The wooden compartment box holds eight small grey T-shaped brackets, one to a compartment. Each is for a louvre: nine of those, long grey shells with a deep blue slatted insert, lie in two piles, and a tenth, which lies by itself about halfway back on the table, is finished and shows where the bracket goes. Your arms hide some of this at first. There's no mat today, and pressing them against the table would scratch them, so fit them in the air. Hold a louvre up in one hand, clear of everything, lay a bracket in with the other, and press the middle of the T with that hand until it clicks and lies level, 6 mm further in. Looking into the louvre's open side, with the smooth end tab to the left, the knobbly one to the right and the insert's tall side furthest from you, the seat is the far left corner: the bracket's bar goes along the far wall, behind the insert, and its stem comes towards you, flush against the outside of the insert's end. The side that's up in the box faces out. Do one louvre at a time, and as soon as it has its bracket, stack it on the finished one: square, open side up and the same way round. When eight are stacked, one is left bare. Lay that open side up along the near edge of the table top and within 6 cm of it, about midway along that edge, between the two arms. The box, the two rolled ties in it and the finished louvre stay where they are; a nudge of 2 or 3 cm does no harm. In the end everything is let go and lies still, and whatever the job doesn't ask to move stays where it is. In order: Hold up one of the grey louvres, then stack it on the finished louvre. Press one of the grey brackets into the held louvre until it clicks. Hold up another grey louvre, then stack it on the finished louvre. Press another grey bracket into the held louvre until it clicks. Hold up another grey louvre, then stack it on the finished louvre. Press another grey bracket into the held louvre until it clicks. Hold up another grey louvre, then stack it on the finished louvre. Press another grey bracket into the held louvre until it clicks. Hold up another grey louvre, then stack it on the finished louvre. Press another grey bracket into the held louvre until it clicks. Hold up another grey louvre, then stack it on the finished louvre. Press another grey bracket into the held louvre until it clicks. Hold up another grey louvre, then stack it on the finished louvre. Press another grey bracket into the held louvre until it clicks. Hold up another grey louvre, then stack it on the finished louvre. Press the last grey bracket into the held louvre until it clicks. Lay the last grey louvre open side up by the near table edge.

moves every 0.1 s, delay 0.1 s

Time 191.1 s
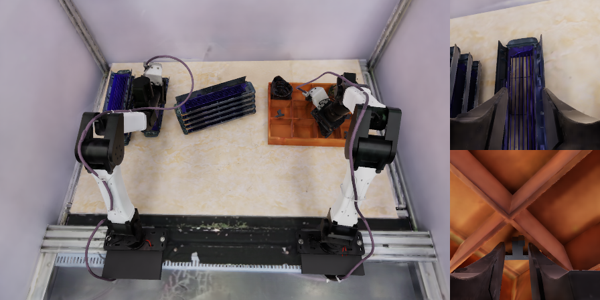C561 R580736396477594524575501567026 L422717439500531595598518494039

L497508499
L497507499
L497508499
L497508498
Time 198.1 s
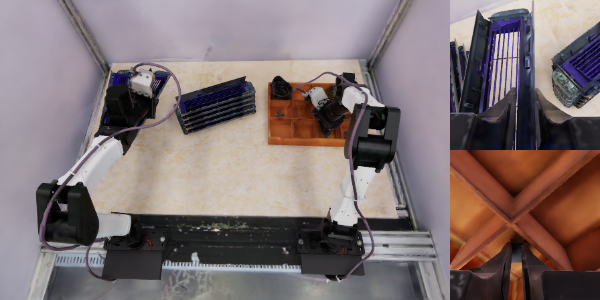C561 R579736396477594524574501567011 L432688402527535590594513467018

R500494500 L507459475505511502490
R500488499502500500500 L511456474507513502490
R499480499 L514456472507515502490
R500476500504500499500 L515457470507515501490
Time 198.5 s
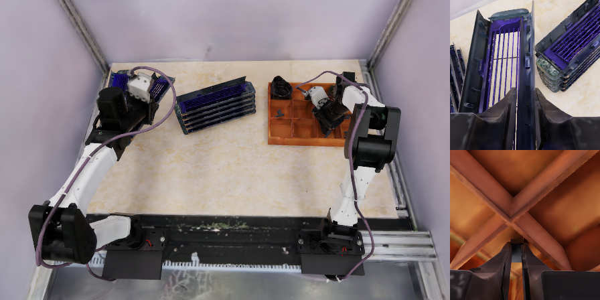C561 R579735396477594524574501567011 L434684394534536587591512459018

R500464500504500499500 L520457467508518501490
R500457500503500499500 L524460466509520501490
R500460499 L522468472508518501490
R495462496501502500500 L529476471508521501490
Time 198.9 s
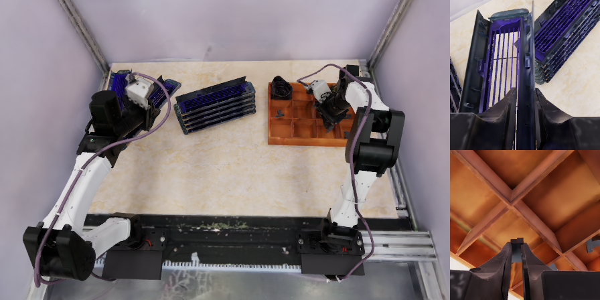C561 R579723398477593529574497567011 L439678384547536581584511446018

R489465490 L534483471508523501490
R488474489498503501500 L530486475507521501490
R477475490499505501500 L529496476507521501490
R468478488499508501500 L527505478506521501490
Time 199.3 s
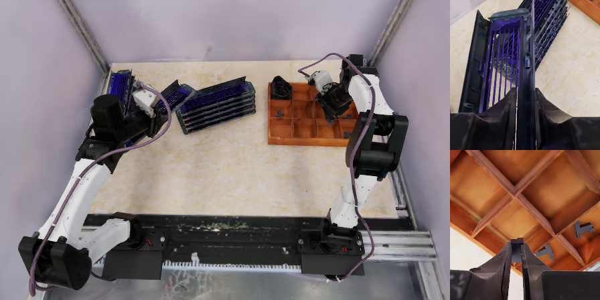C561 R577714397477593530576498566011 L447677377561534572573512433018

R467481488499509501500 L526508481506519501490
R464485487500511500500 L526504485507519500490
R465491485500513500500 L524499490510519499490
R463496483499515500500 L524500492511519498490
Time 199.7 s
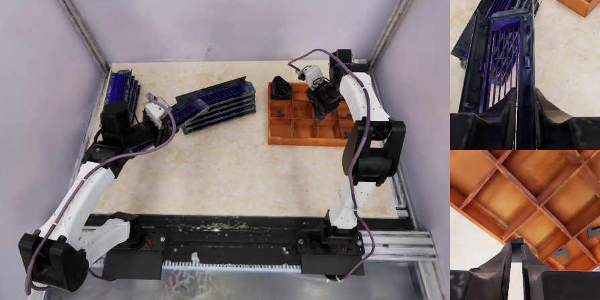C561 R566708395476592532579499562011 L453684372569537562563509423018

R474501489499512499500 L519497496510515498490
R474500493501513499500 L519499496510515498490
R473500494502515499500 L519499498510516498490
R466499491502516499500 L521503497510518498490
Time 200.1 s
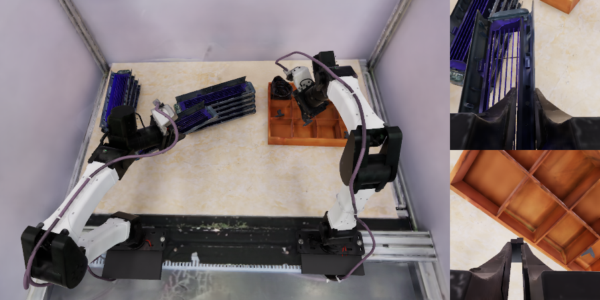C561 R554705391477592533584501555011 L457689370576536554554509417018

R472498494503512499500 L518500498509515498490
R473497495504513499500 L518501498510515497490
R474499496504515499500 L518501498511516497490
R468499493503517499500 L519505499510517497490
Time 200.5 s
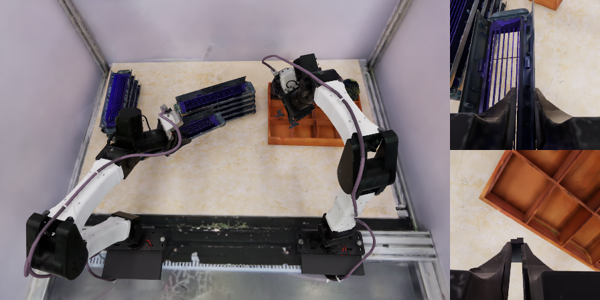C561 R543703388478591535588502548011 L461695369582536545545509411018

R474500496503513499500 L516501499509515497490
R474499496504514499500 L516501499510515497490
R474497497505516498500 L516501500511515496490
R467494497506517498500 L518507500510517496490
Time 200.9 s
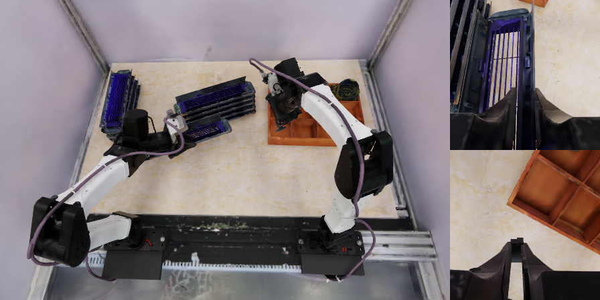C561 R532702384482591537593503538011 L465702369586535536535509407018

R473494499506513498500 L515503499509514497490
R473492501506514499500 L514501500509514497490
R474492503506516499500 L514498500510514496490
R467492500506518498500 L515502501510515496490
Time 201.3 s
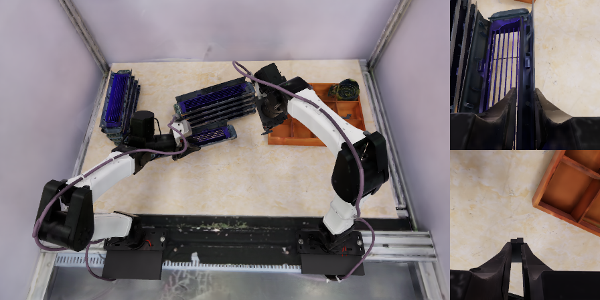C561 R521700381484590541595503532011 L467707369589535529528508404018

R473498500504514498500 L512500500509513496490
R474504499503515497500 L512498500509513496490
R477508499502516496500 L512497500509513495490
R475506500503516495500 L512499500508512495490
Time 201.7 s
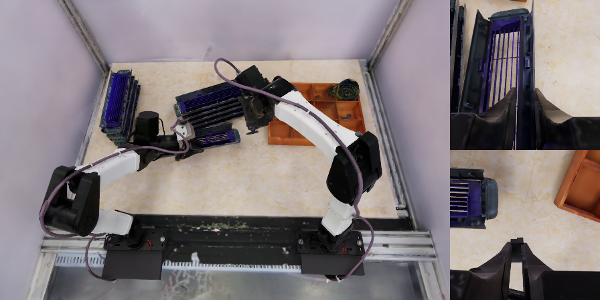C561 R510697379486588545598504521011 L470713369591535522520509402018

R472509498503514496500 L512499500508512496490
R479513499503513496500 L511496500509512495490
R490514503503512495500 L510492500509511495490
R497517506504510495500 L509490501508509495490
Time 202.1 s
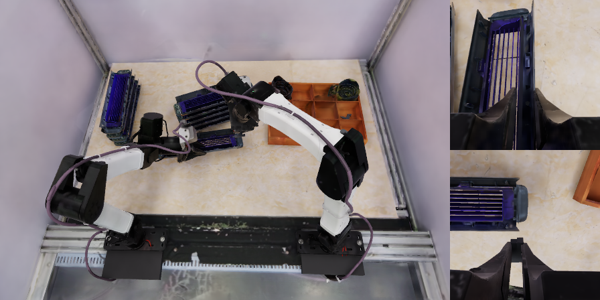C561 R500697376489588546599505514011 L471717369592535517515508402018

R500518508504508495500 L508487502508508495490
R501519508504506495500 L508485502508508495490
R501522507504505495500 L507486502507507496490
R501522506503504495500 L507485502507507496490
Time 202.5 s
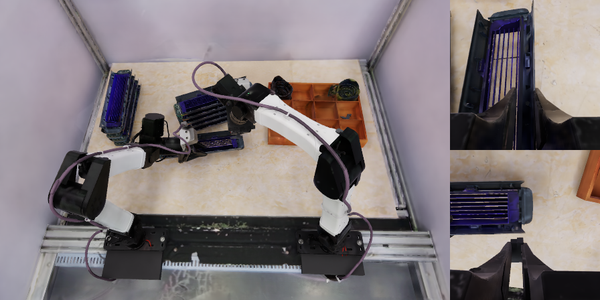C561 R499698376491588548599505509011 L472719369593534515513509401018

R502523506503503495500 L507484502507506496490
R502522507503503495500 L507483502507506495490
R502524507503503495500 L507483502506506495490
R502523507503503495500 L506484503506505496490
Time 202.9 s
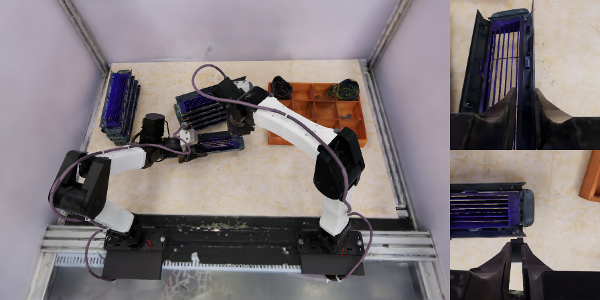C561 R499701376492588547600505508011 L472718369593534514511510401018

R502520507503502495500 L505487503505504497490
R503518507503502495500 L503491502504502498490
R503517507503502495500 L501496500
R503517506503502494500
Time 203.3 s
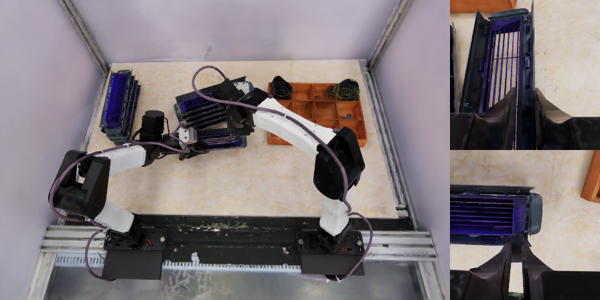C561 R499702376491587548600505508011 L474715370595530512508514401018

R504516506503502494500
R504516506503502494500
R504514505502502495500
R502509504502502497500
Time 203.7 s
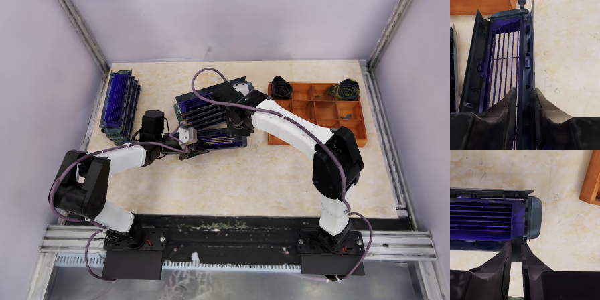C561 R499705377494587549600502508011 L474715370595529512508515401018

R501502503
R500499502
hold
hold
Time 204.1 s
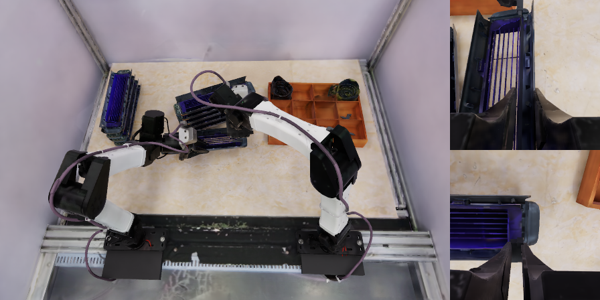C561 R500707378497586550600500506011 L474714370595529512508515401018

R500499498
R501499498 L499502500
R501499498 L499503500
R501499498 L499503500
R500498499 L499503500
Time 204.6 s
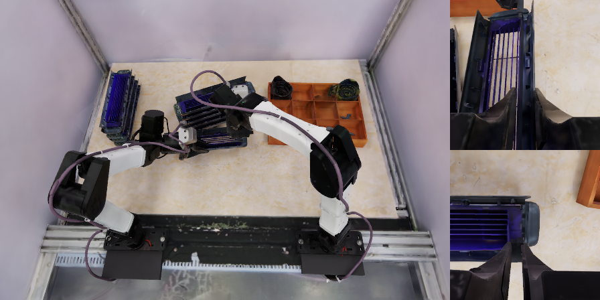C561 R500707378497586550600500506011 L474714370595529512508516402018

R500498499 L499503500
R500498499 L499503499
R499501498498499500500 L499503499
R498503497497498500500 L499503499
R497504496497498500500 L499502500
R497507496496498500500
R497510496496498499500
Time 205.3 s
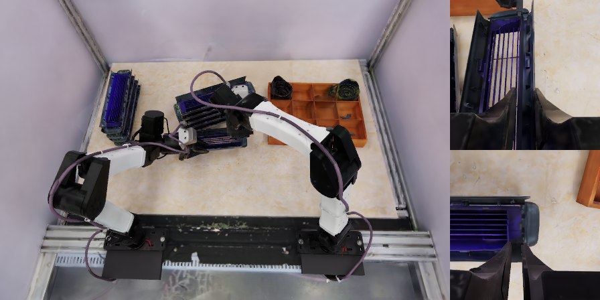C561 R500707378497586550600500506011 L474714369595529512508515401018

R497510496496498499500
R498509496496499499500
R498509496496499499500
R498508496496499499500
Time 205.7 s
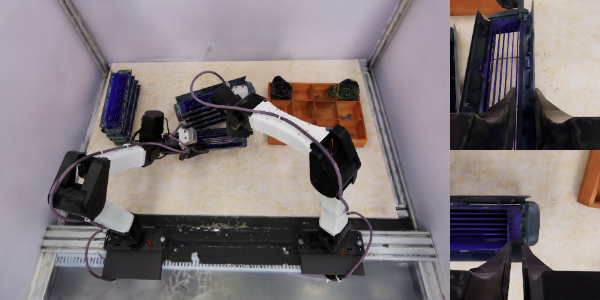C561 R500707378497587550600500506011 L474714370595529512508515401018

R498508496496498499500
R498508497496499499500
R498507497497499500500
R498503498
R498498500
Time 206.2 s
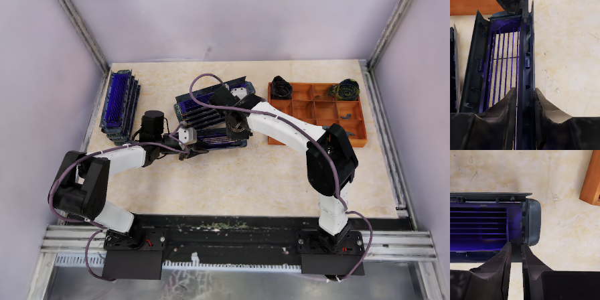C561 R499710377498588547600499507011 L474714370595529512508515401018

R499498500
R499497501
R500497501
R500497501
R500497501
R500497501
R500498501
R500498501
R500498501
R500499501
R499500502
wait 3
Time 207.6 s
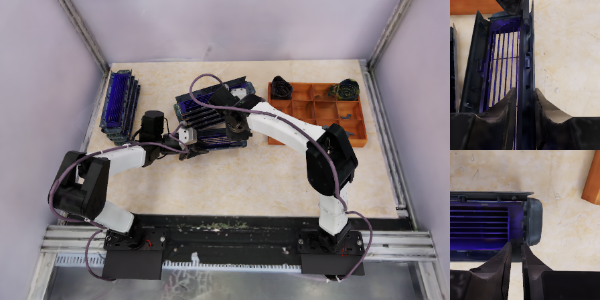C561 R499710376497589546600500507011 L474715369595530512508515401018

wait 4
R499501501
R499503501500500499500
R500503501
R500503500
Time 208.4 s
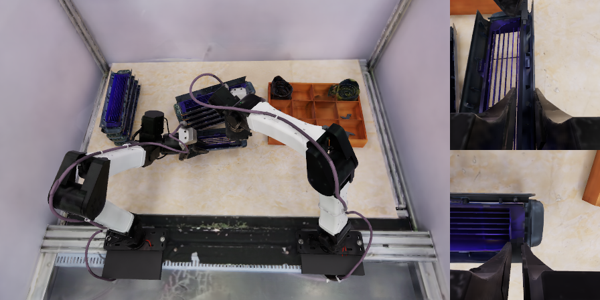C561 R499710377497588547600500507011 L474715369595530512508515401018

R500503500
R500503500
R500503500
R500503500
R500503500
R500503500
R501503501
R501502501
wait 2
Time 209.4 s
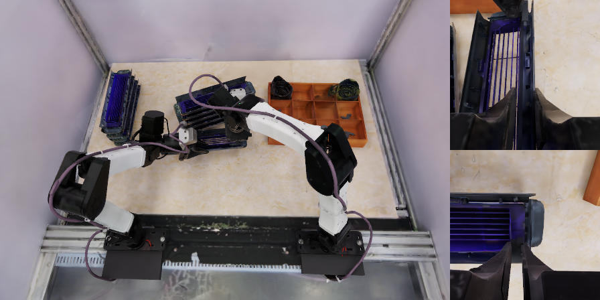C561 R498711377497588547600500507011 L473715369595530512508514401018

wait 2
R501501501
R501501500499500499507
R501501500499500499507
R501501500499500499506
R502501499
